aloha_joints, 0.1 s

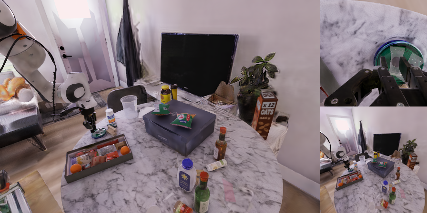R joints 56 42 -15 -111 17 149 78, 454 393 51, -2 -2 -100, 75 66 -3, 26. Camera 150 -427 588, 66 59 -47, 64 -76 -6
[0.978, 0.727, -0.256, -1.936, 0.304, 2.608, 1.356, 0.29]

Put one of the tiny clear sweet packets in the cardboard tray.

[0.941, 0.783, -0.223, -1.903, 0.316, 2.665, 1.303, 0.30]
